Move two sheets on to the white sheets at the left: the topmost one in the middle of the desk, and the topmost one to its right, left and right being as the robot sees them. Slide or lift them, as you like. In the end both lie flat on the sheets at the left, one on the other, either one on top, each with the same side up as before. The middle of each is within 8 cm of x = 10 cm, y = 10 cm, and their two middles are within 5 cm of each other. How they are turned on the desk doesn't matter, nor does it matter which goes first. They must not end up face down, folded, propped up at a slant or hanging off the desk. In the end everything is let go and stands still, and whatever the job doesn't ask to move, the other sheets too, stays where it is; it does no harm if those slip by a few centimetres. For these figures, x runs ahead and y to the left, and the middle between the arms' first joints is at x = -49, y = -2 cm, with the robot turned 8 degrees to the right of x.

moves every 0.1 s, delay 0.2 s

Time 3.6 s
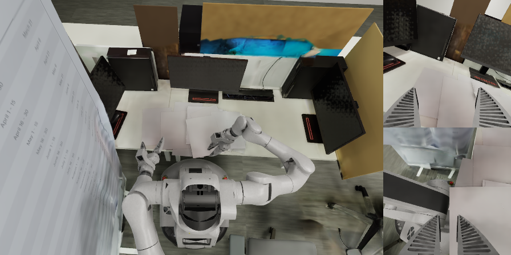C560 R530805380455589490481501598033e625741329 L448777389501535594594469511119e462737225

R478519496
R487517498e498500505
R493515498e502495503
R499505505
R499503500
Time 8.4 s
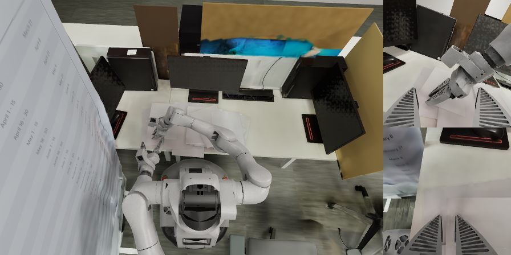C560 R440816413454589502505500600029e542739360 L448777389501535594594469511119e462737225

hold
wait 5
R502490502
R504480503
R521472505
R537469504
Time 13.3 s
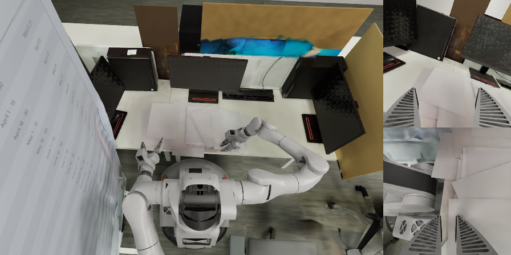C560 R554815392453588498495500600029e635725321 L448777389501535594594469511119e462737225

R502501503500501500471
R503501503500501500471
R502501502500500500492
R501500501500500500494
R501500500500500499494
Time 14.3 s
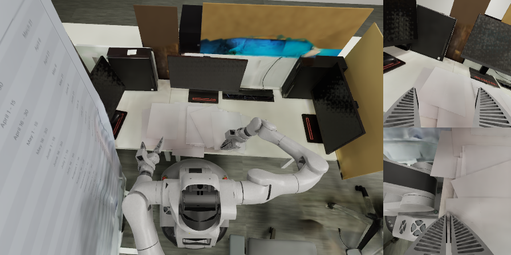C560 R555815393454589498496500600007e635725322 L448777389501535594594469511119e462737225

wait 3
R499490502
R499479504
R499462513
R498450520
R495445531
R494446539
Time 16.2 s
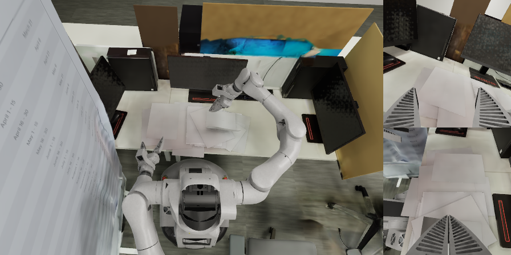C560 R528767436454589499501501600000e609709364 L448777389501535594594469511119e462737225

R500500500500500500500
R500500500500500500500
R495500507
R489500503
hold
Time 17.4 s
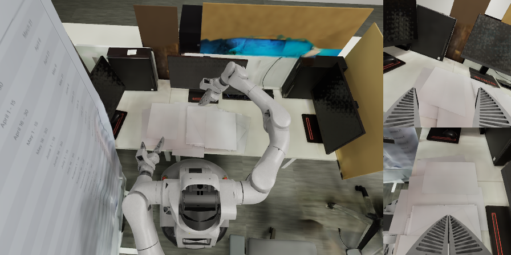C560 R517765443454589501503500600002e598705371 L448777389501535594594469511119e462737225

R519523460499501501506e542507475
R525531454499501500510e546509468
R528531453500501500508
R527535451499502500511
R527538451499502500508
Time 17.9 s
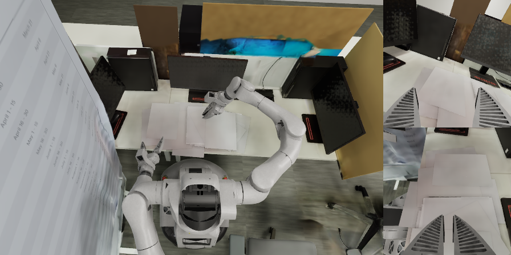C560 R526777423454589502503499600021e615710358 L448777389501535594594469511119e462737225

R525538453499502500510
R523537455499501501507
R520533462499500501510
R517530467499501500508
R513523476500500500511
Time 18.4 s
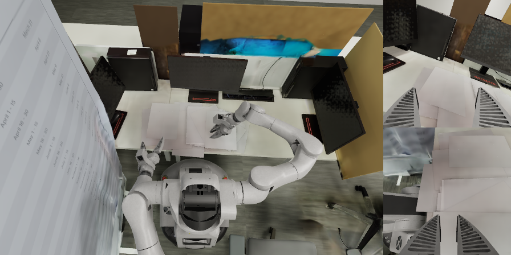C560 R537796402453588502506500600037e630716339 L448777389501535594594469511119e462737225

R511518482500500500508
R506510491
R502503496e501505495
Re500505498
R501505494
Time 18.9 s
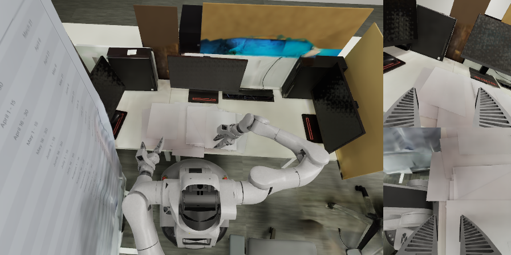C560 R541802396453588504507499600047e634718330 L448777389501535594594469511119e462737225

R501502498
hold
hold
hold
R498507500500500500485
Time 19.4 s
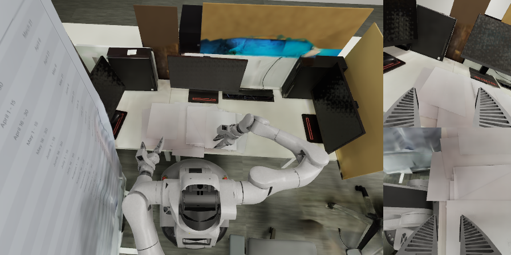C560 R542803394453588503507501600047e634719329 L448777389501535594594469511119e462737225

R496515500500500500485
R494522500500500500492
R494525499
R496521498
R497517499
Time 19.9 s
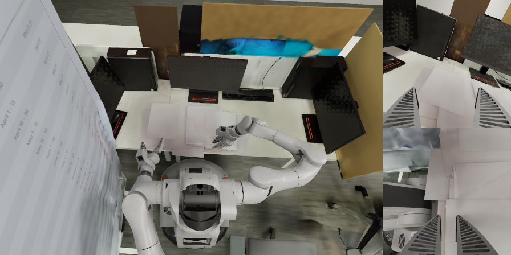C560 R540810394454589503507500600031e633721330 L448777389501535594594469511119e462737225

R498511500
R498506499
R499503500
R499502500
R499502500500500501469
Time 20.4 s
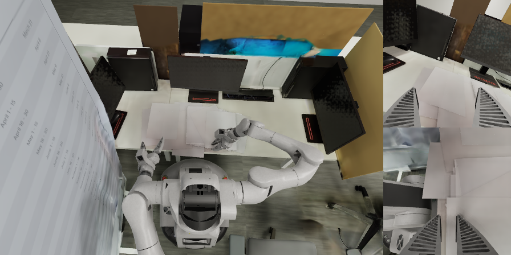C560 R540815394454589503507500600031e633723330 L448777389501535594594469511119e462737225

R500502500500500501469
R500502500500500500491
R500501500500500500493
R500501500500500500493
R501500500500500500493
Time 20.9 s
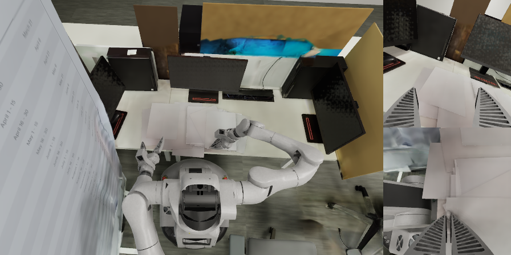C560 R539815394453588503506500600008e633723330 L448777389501535594594469511119e462737225

hold
hold
hold
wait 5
R500489502
R500479504
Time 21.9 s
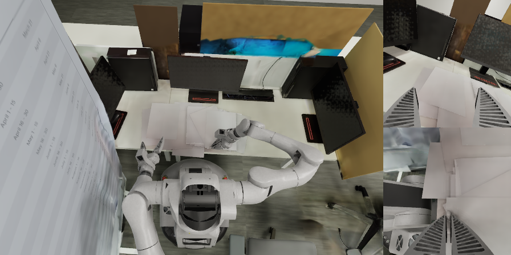C560 R540815394453588503506500600008e633723331 L448777389501535594594469511119e462737225

R499460514
R499448521
R499444532
R499445539
R494446545e481492536
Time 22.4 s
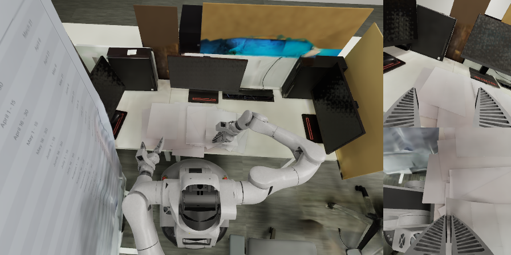C560 R540799400454589502506501600008e631719335 L448777389501535594594469511119e462737225

R491448549e476491539
R482456544
R475455547
R463463545
R453470543
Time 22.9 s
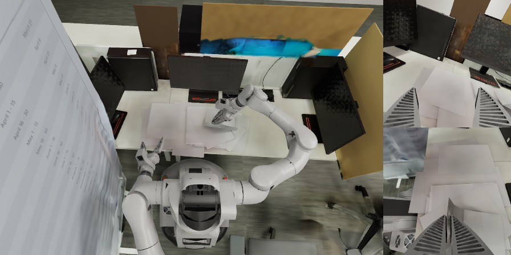C560 R535773424453588502507501600008e618712355 L448777389501535594594469511119e462737225

R446481539e447479538
R442487537e443479533
R437488534
R434495529
R433506520501498500493
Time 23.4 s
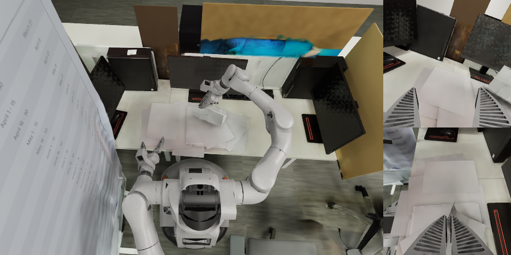C560 R511765444453588503507501600008e592705372 L448777389501535594594469511119e462737225

R432512513
R433519503
R433525494
R436529485
R438530479
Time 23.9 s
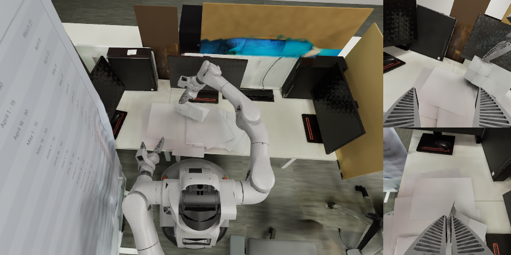C560 R480773451454588503507500600008e561707376 L448777389501535594594469511119e462737225

R443530473501499500493
R445529468504499500493
R452527466509499500493e508523498
R459526466514499500493
R471526468515500499493
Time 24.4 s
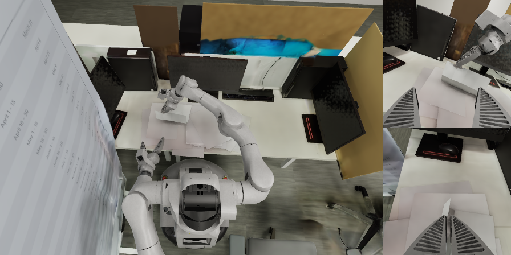C560 R451787440454588511505490599008e547716371 L448777389501535594594469511119e462737225

R475527465513500499493
R483523468510499500493
R489517473508499500493
R496509486504500500493
R498503493
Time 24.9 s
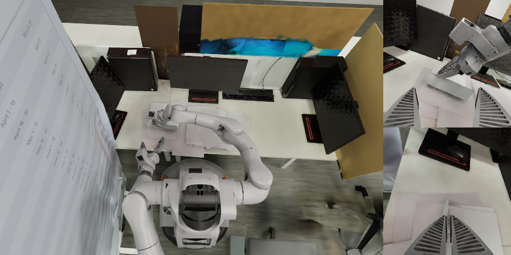C560 R441798427455583532505466594008e550730368 L448777389501535594594469511119e462737225

hold
hold
hold
hold
hold
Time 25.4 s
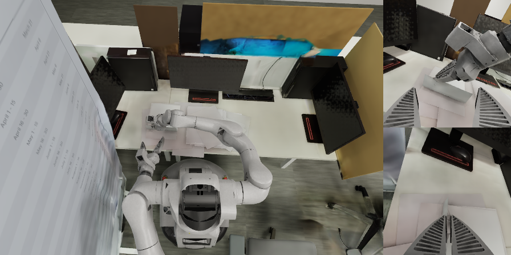C560 R440799425455583532505466594008e550733367 L448777389501535594594469511119e462737225

hold
R500503499498500500493
R500506498496500500493
R499507489492500500493
R497507481489500501493
R497509478486500501493
R498514475483499501493
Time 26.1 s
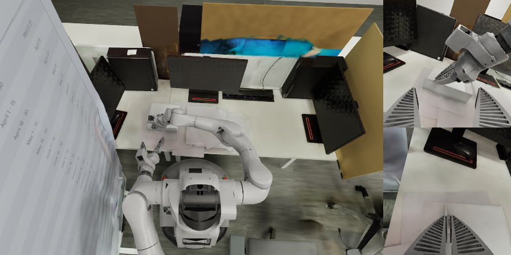C560 R441801423455586525506475597008e549732366 L448777389501535594594469511119e462737225

R499520475482499501492
R500524479484500500491
R501515490492501500524
R499504497498500500524e500496502
R499500497499500500518e501496502
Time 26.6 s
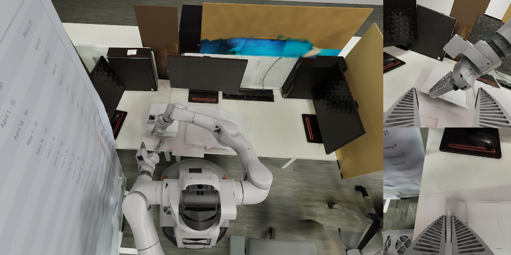C560 R440809414454589504505499600013e545731366 L448777389501535594594469511119e462737225

R499497502
R499498500
hold
hold
hold
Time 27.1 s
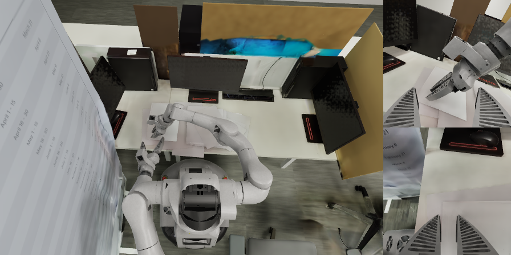C560 R440810413454589503506500600032e545730366 L448777389501535594594469511119e462737225

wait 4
R503492502
R506483504
R522475509
R538473512
R555478513
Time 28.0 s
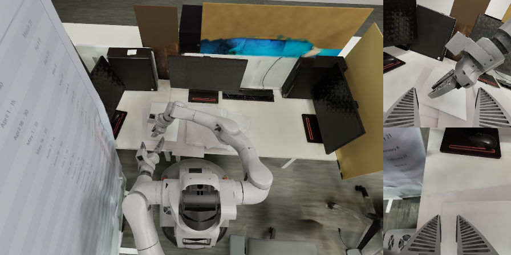C560 R443803413453588502505500600032e551728368 L448777389501535594594469511119e462737225

R564483510
R568488502500501500516
R568491495500501500516
R564496485500501500532
R559499478500501500525
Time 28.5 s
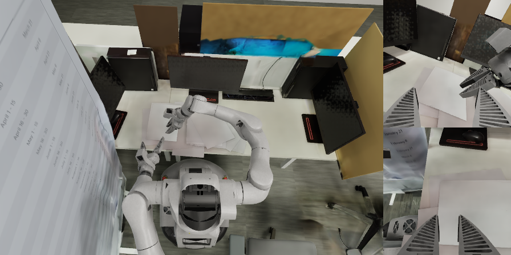C560 R469795415453588502505500600043e574725372 L448777389501535594594469511119e462737225

R549502477500501499536
R541503479500501499526e542495484
R530502482500501500537e533492487
R523498490501501500526
R512499495501500500513
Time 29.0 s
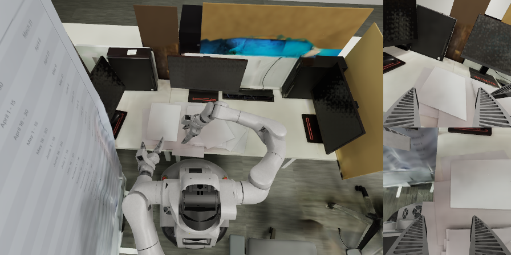C560 R493794403453588502505501600101e599726366 L448777389501535594594469511119e462737225

R504500500
hold
hold
hold
hold
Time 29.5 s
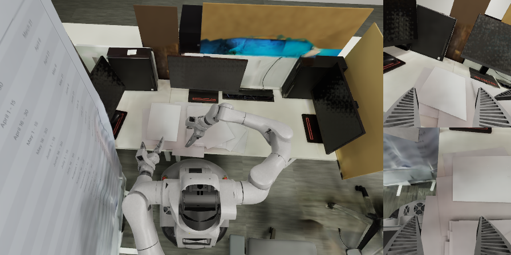C560 R497794401453588502505500600119e604724363 L448777389501535594594469511119e462737225

hold
hold
hold
hold
hold
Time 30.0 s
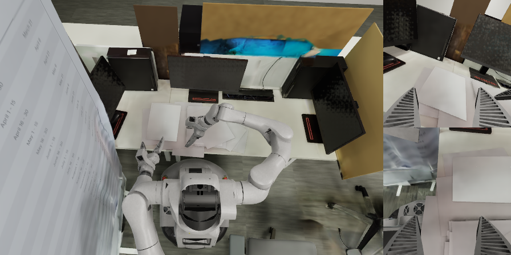C560 R497794401453588502505500600119e605724363 L448777389501535594594469511119e462737225

hold
hold
hold
hold
hold
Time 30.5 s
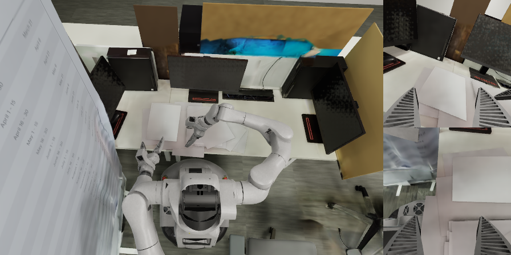C560 R497794401453588502505500600119e605724363 L448777389501535594594469511119e462737225

done
